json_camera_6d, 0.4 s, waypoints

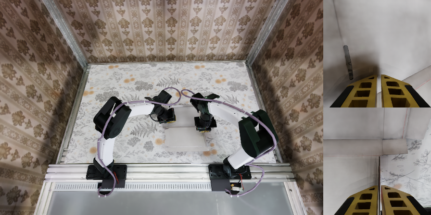R 225 122 947, 11 59 80, 99 -7 -8, 2. L 66 75 1033, 55 41 72, 83 -31 -46, 0. Camera 946, -3 -50 -86
{"right": {"position": [0.225, 0.122, 0.947], "rotation": [-0.015, -0.805, 0.593, 0.994, -0.075, -0.076], "gripper": 0.002}, "left": {"position": [0.066, 0.075, 1.033], "rotation": [-0.034, -0.858, 0.513, 0.833, -0.308, -0.460], "gripper": 0.000}}

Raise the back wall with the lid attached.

{"right": {"position": [0.215, 0.082, 0.958], "rotation": [0.031, -0.648, 0.761, 0.999, -0.009, -0.049], "gripper": 0.000}, "left": {"position": [0.052, 0.074, 1.042], "rotation": [-0.063, -0.862, 0.503, 0.861, -0.301, -0.409], "gripper": 0.000}}
